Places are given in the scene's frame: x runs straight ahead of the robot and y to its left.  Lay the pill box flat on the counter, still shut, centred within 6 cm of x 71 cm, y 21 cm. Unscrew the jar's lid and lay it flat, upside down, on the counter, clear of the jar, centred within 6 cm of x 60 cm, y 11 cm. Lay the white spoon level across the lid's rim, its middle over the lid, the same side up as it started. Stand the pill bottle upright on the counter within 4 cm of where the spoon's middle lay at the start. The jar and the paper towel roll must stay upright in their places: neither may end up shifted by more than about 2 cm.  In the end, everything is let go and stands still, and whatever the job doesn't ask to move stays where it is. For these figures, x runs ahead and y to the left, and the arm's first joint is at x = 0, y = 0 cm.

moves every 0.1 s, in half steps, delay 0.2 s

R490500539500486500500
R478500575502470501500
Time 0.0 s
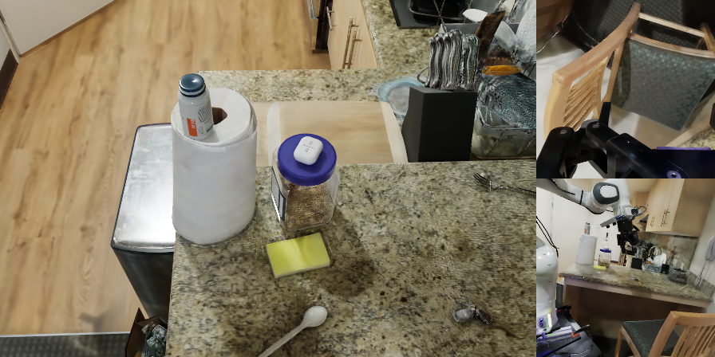C552 R573660246533594495446523581089e442611200

R465500623502452501500
R456500652504440501500
R453498666504434501500
R454500671506432502500
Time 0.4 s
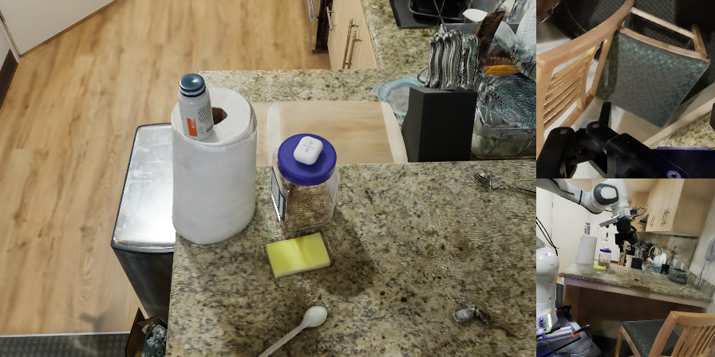C552 R570660256533595499435523573089e444611198

R455498671506432502500
R459496673506432502500
R461492673504432501500
R463492674504430501500
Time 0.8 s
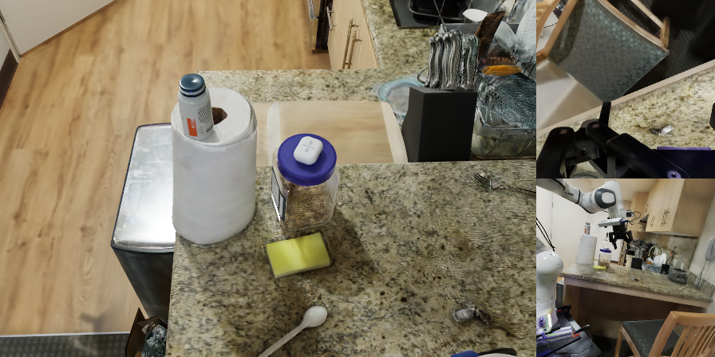C552 R561660281530595512415521548089e451609194

R462492676504430501500
R464492677504430501500
R464492677503432503500
R466492677503432503500
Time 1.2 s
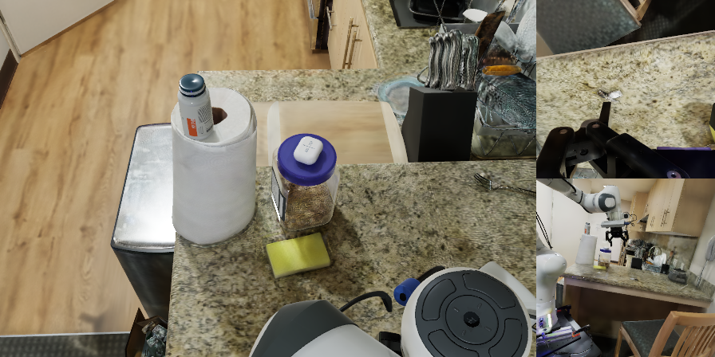C552 R553660306523595523403520516089e462605198

R470492679505432504500
R471492681506432502500
R471492681506432502500
R470492683504432501500
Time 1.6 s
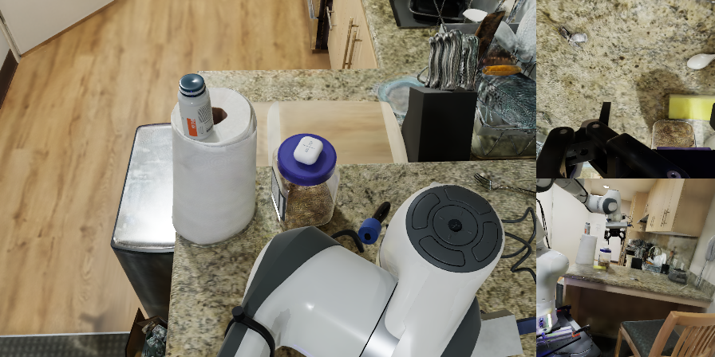C552 R545660331512595530403518482089e473600209

R469492685504432501500
R469492687504432501500
R468492684504430501500
R465492681502430501500
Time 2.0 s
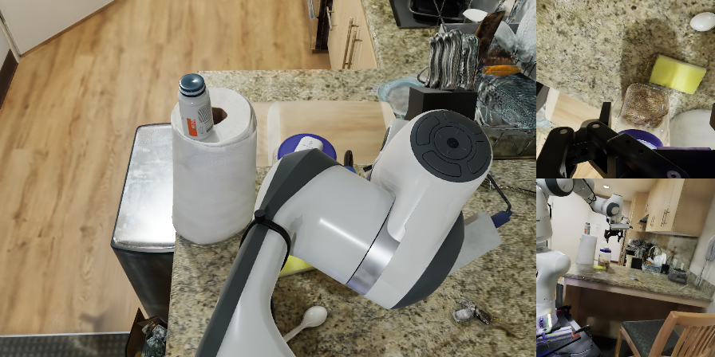C552 R538660356500594535414518451089e482598226

R465492681502430501500
R465492681502430501500
R469492663502438501500
R473492646502446501500
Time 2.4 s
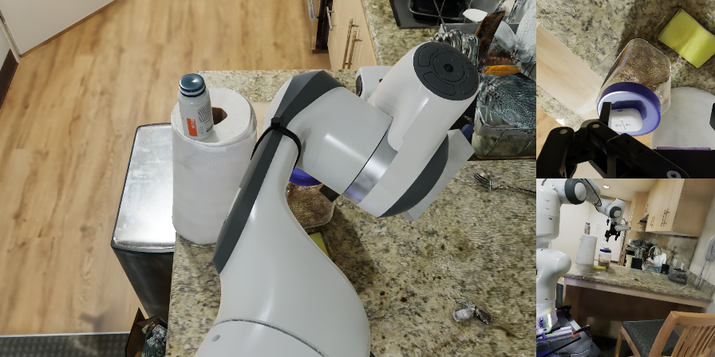C552 R531660381487593534435518426089e487602249

R486492600500462500500
R499490559500478500500
R506488530501488503500
R504484512501492503500
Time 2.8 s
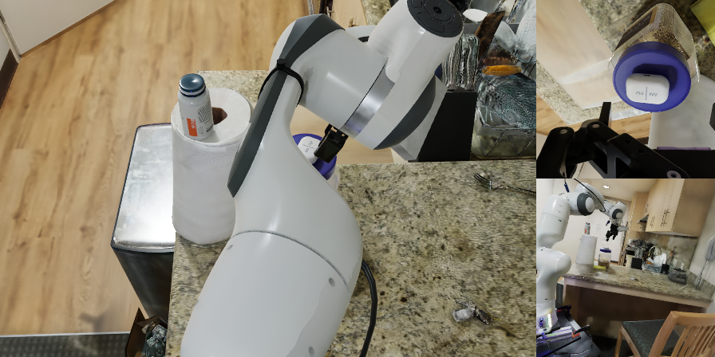C552 R526661400480593530455519413089e491610269

R500484504501494503500
R497488501501494503500
R497492501
hold
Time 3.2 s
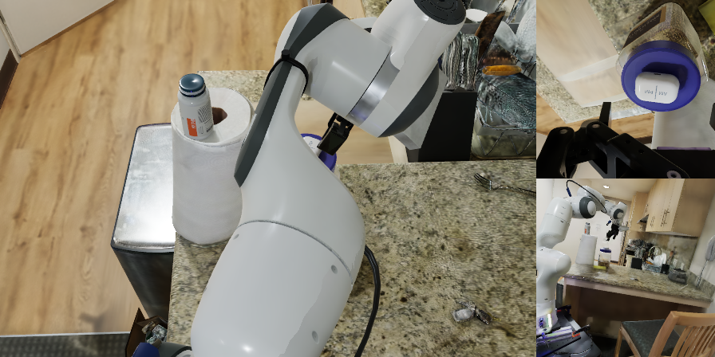C552 R527659402479593530457519412089e492613273

hold
R499504502
hold
hold
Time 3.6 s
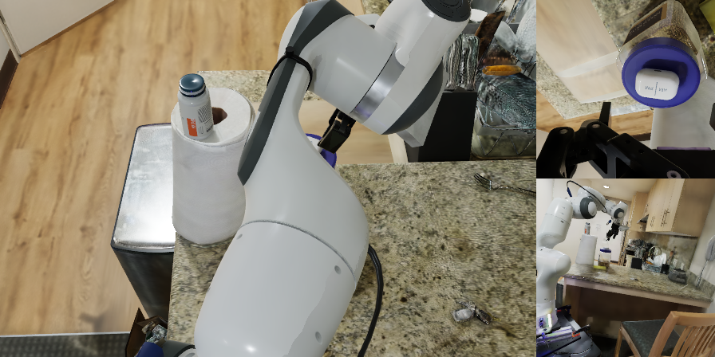C552 R527659402478593530459519411089e493614273

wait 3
R490514505497502501500
R479530511492502504500
R465554519486502503500
R457570529481504506500
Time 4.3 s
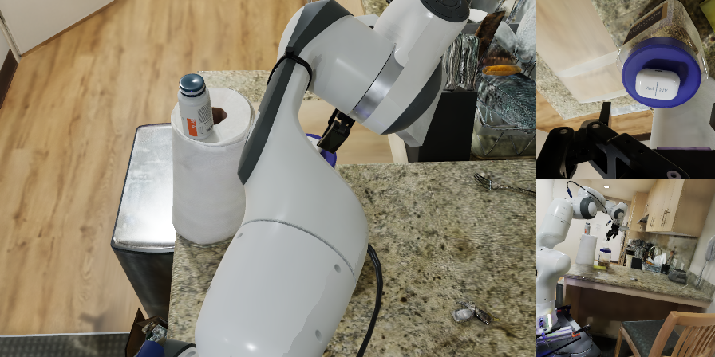C552 R527659402478593529459518411089e493614274

R461578530477504504500
R470582529476506502500
R483574522478506501500
R494566515481506499500
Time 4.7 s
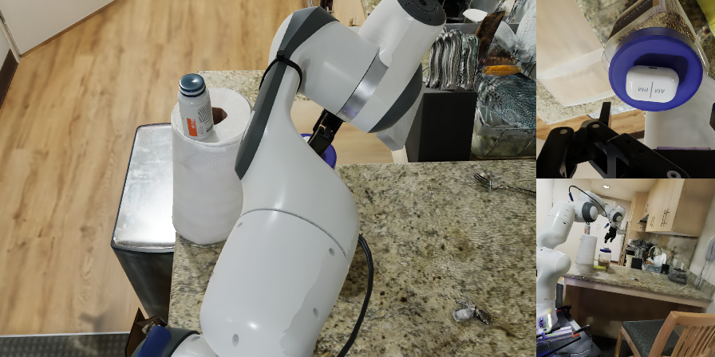C552 R520669405473594521459509409089e494619279

R503550510486506497500
R505536504491506497500
R506518502495504496500
R505506498496504494500
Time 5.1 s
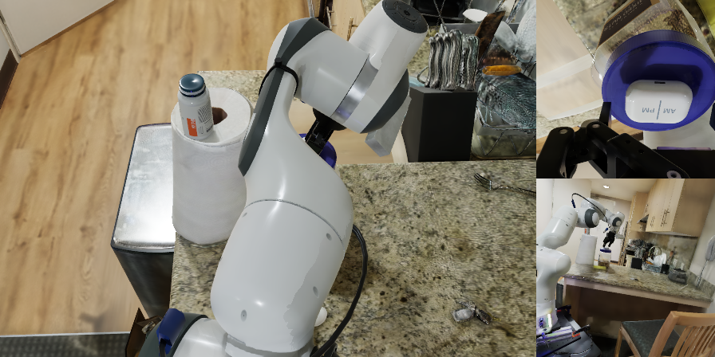C552 R518680407471595514459501409089e495625285

R505500498498504495500
R505500498498504495500
R505500498498504495460
R505500498498504495460
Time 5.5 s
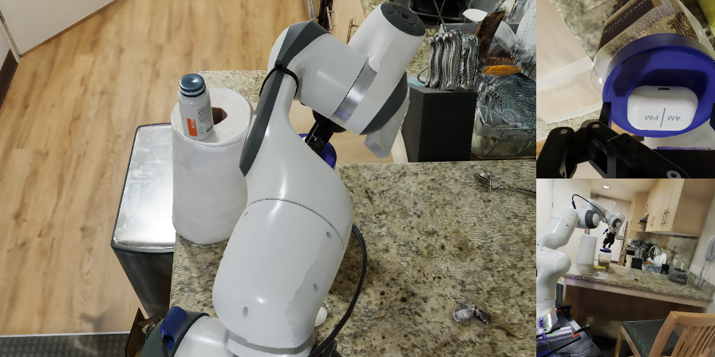C552 R518681407471595513459500409089e495626286

R505500498498504495460
R503500499497504497460
R500500500499502497460
R498500499500502500460
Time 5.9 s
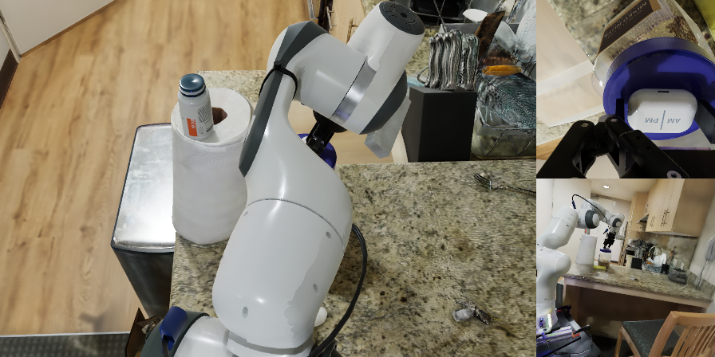C552 R519681407473595512458500409064e495626286

R498500499500500500460
R498500499500500500460
hold
hold
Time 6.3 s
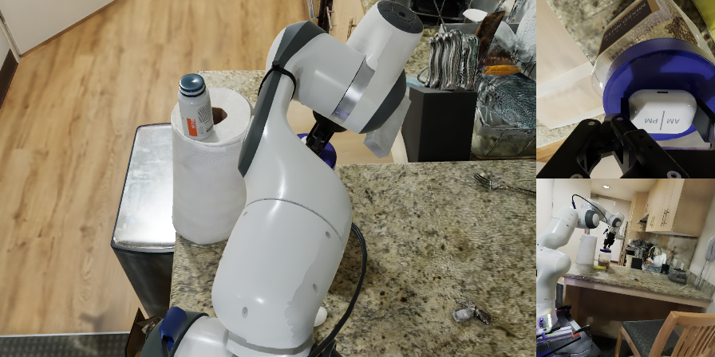C552 R519681407473596512457500410060e495625286

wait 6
R504476500505500498490
R507452498510500497490
R554448482510504497490
R601450465507510498490
R645472449502512501490
R667490441497514503490
R660524442494510504490
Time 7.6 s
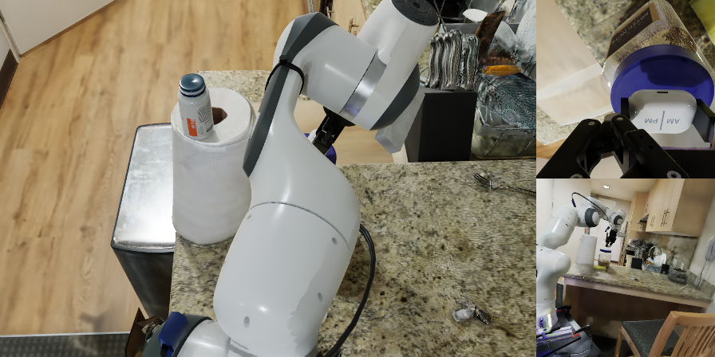C552 R526674405475596516454503411060e497624284

R646552452497508503490
R609596472
R576626486499500504490
R545648500
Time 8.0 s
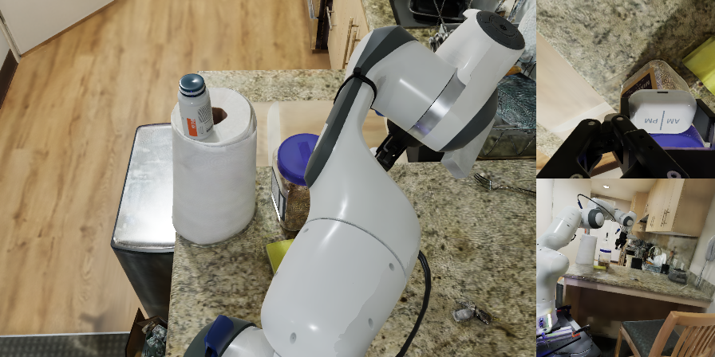C552 R553679394476596515446500416060e505625282

R526658505
R515652506506496502490
R511642504506496502490
R505618504507496503490
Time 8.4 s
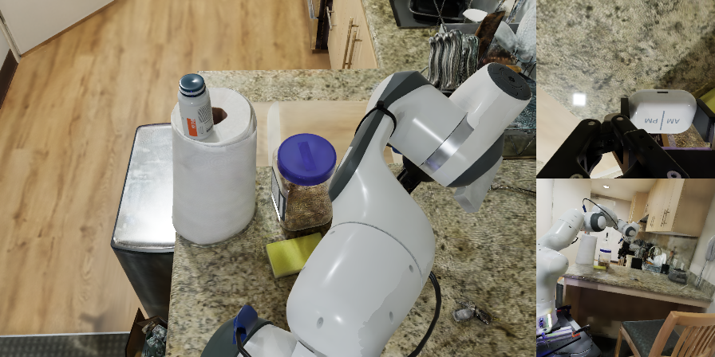C552 R559699392476596513445498416060e508629283

R502600507507496503490
R499570508509498503490
R501550509509498503490
R501534509509498503490
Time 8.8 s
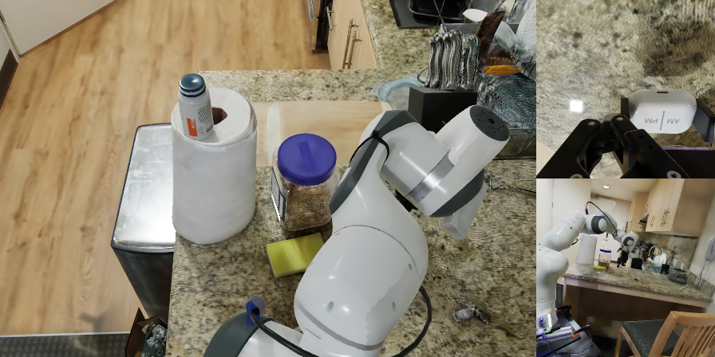C552 R560718392477597512446497416060e509631285

R503526510509498503490
R503518510509498503490
R503512510507498503490
R503508510507498503490
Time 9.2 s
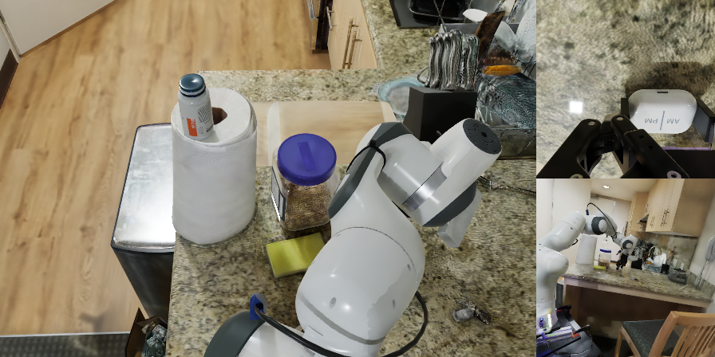C552 R560723392477597512446498416060e509632286

R505506510507498503490
R505504510507498503490
R505504510507498503490
R503506510507498505522
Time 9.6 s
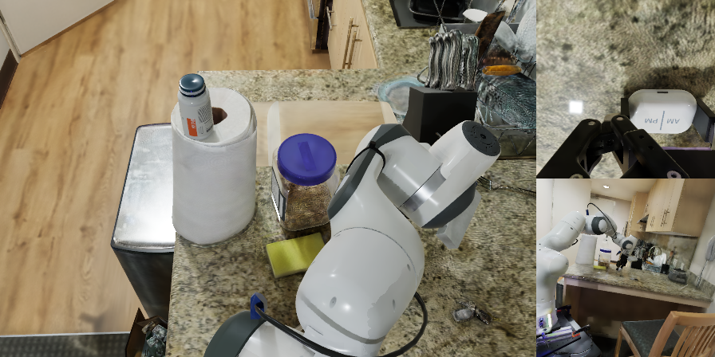C552 R560724392477596512446498416060e509632286

R502504505505498504522
R503502503504500501522
R501500503502500501516
R499500502500500500506
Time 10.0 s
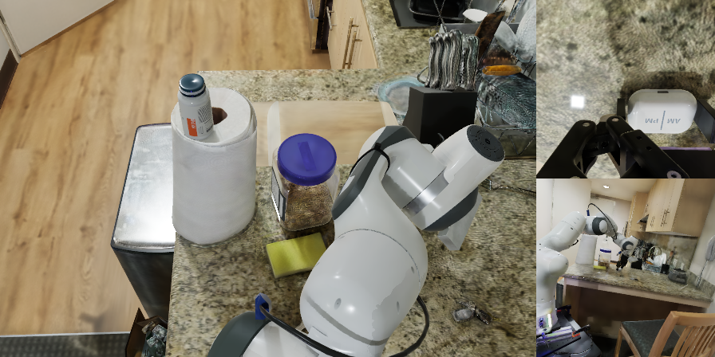C552 R560724392475596515447499415071e510633286

hold
hold
hold
hold
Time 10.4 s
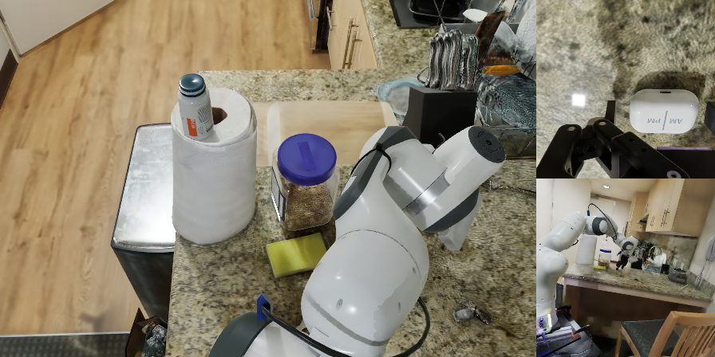C552 R560724393475596516447500415082e510633285

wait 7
R500474500
R500448500
R496396499499508497500
R491354495498518495500
R482322491499538487500
R474310488497554480500
R456316488496564477500
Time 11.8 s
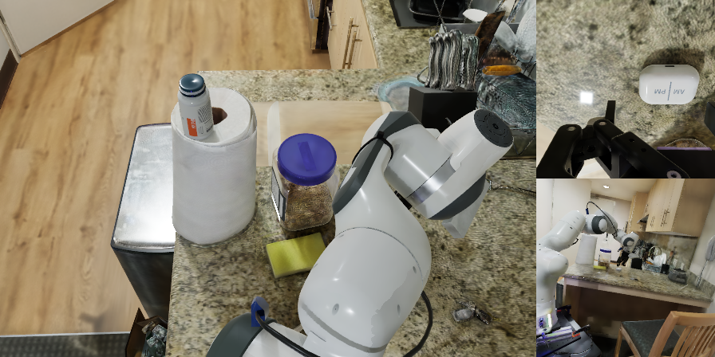C552 R561712396477595519443503418082e508630284

R445328488496570475500
R420368496495562479500
R402402506494552483500
R386450515493534489500
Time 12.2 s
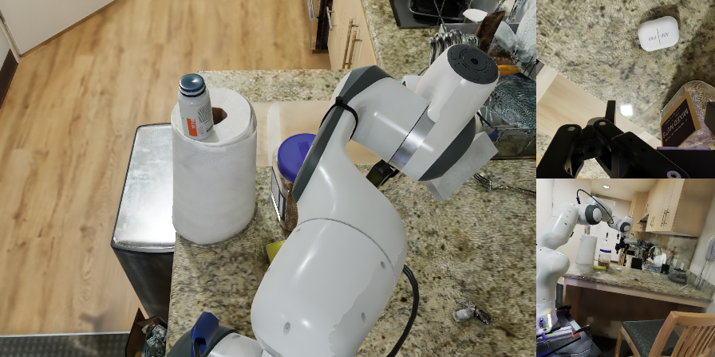C552 R555683398494597523422510438082e499619278

R378484518489520494500
R376506518486512497500
R378510518485508499500
R402522517476506502500
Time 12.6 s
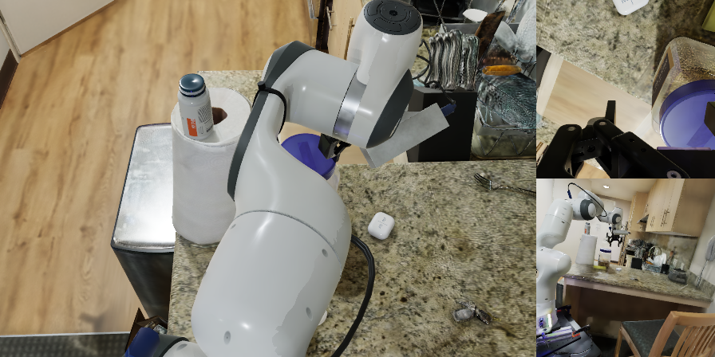C552 R536674403502598522414513451082e491616276

R427534513469506503500
R466540511467506503500
R495542513470506500500
R508536512479504499500
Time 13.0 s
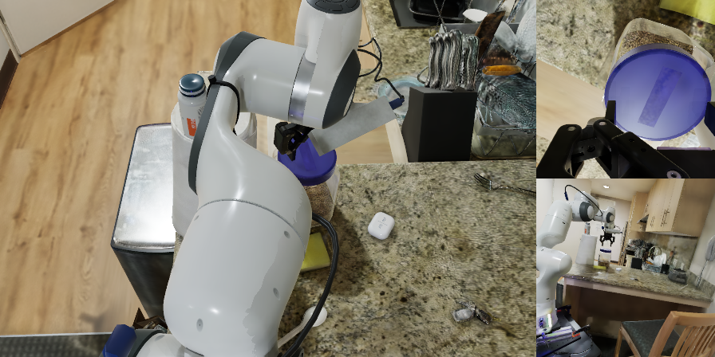C552 R518678405499600509413503451082e487620282

R513528511488504498500
R513518505493504497500
R509512499496504499500
R506506496
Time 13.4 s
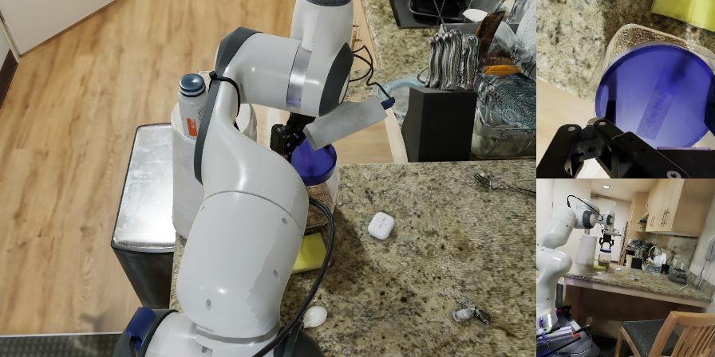C552 R518684406499600501413500451082e489627289

R504506495
R504506495
R504506495
R504506495
R504506495
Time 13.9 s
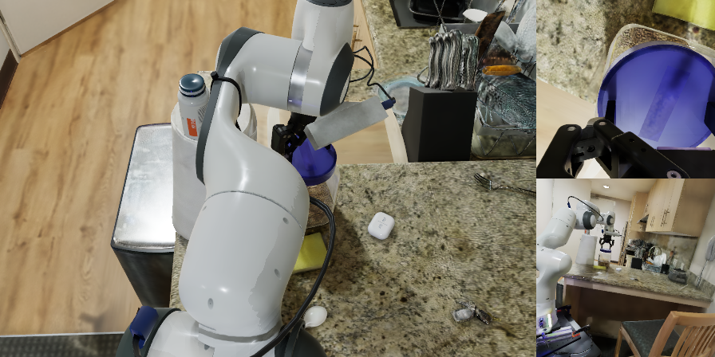C552 R519684407499600501413499451082e489628290

R504506495
R503506497
R503506497
R503506497
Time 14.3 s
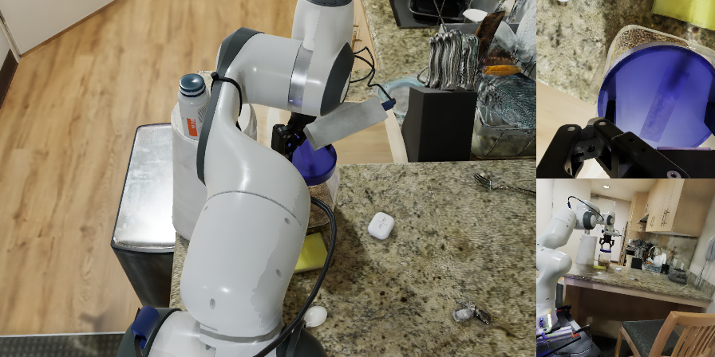C552 R519684406499600501412500452082e489628290

R503506499
R502506501
R500506500
R500506500
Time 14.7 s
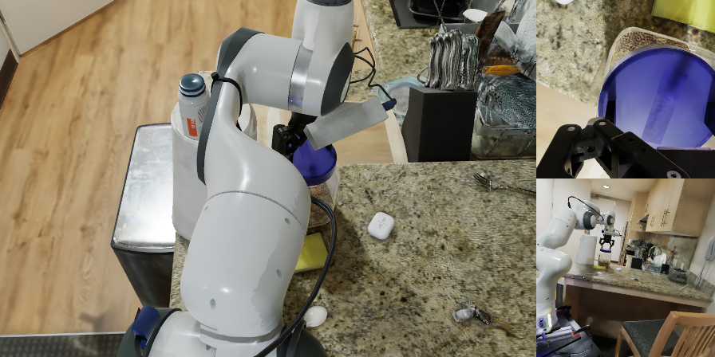C552 R519684406499600500412500452082e489628290

R500506500
R500506500
R500506500
R500506500498478499500
R500506500498458499500
R499508502500422500500
R499508502500396500500
R499508502500378500500
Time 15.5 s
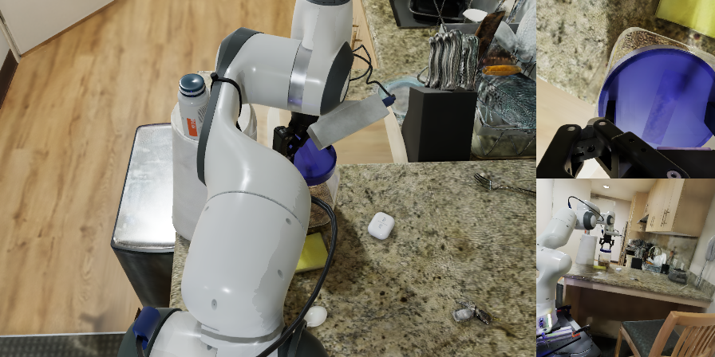C552 R519684406500600500418500443082e489628290

R500508500500370500500
R500508500500366500500
R498508499499364502500
R498508499499368502500
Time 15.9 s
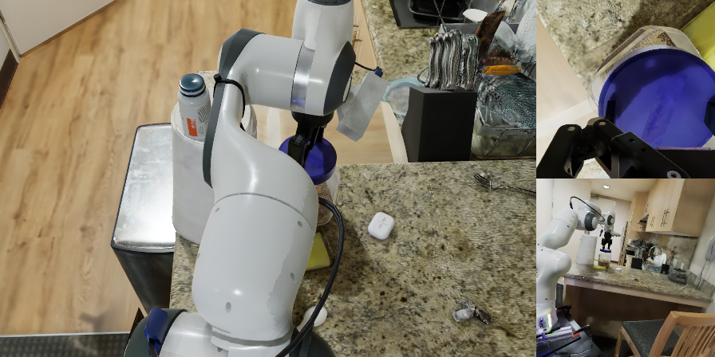C552 R519684406501600500464500407082e491629289

R498508499499370502500
R497508501499394502500
R497508503499414502500
R495508502499446502500
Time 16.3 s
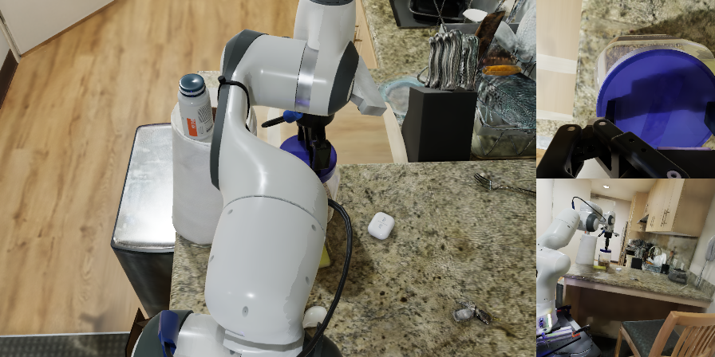C552 R520684406501600500528500404082e493629289

R495508502499468502500
R495508502499482502500
R495508502499488504500
R494490500506492502500
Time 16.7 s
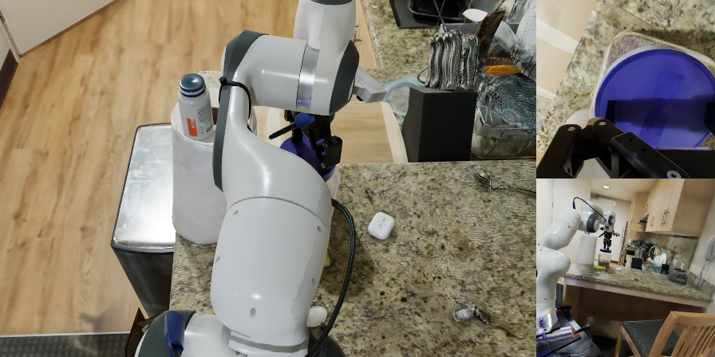C552 R520684406501600500551499414082e494629289

R494474498511494500500
R494456493519504501493
R494438487527514502493
R495432473536554513477
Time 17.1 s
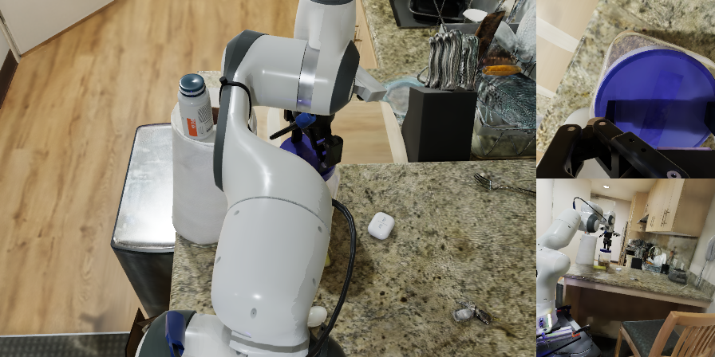C552 R520684406502600501553500415081e494628288

R493434455542592524483
R491446443537620539475
R494460436528634551485
R495468438523638560481
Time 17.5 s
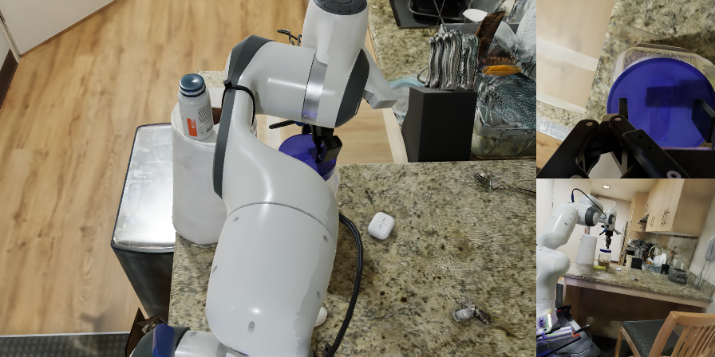C552 R522677407500599516526516405060e493619280

R497472445521642563487
R499474451520642567483
R499474451518640571489
R503478446518636577486
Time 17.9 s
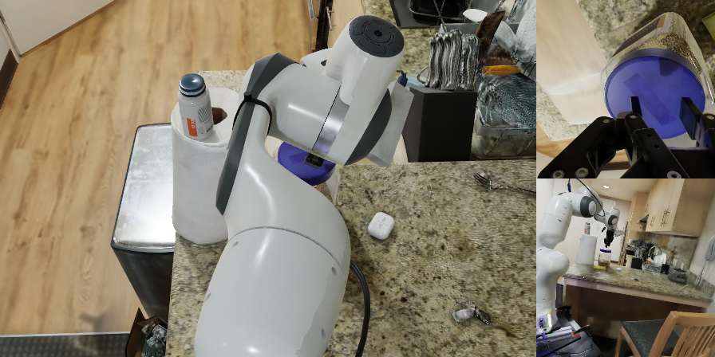C552 R522675402488595530454521414040e492610267

R505482440519634582493
R512486434517632585489
R513490430516630589495
R515490426513624597490
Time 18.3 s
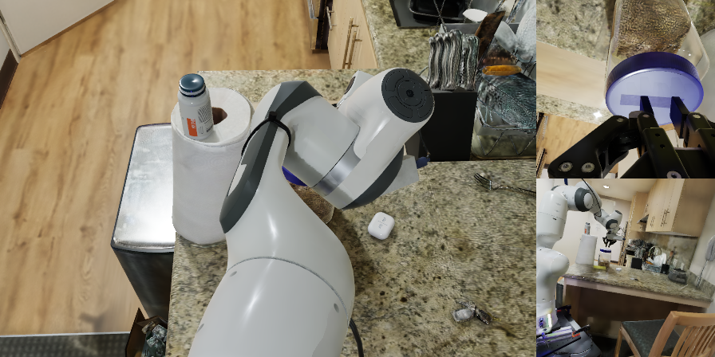C552 R523675398479586547406495465024e489605258

R516492423510618604494
R520494424507610607490
R523496427507604607495
R517514449506584592495
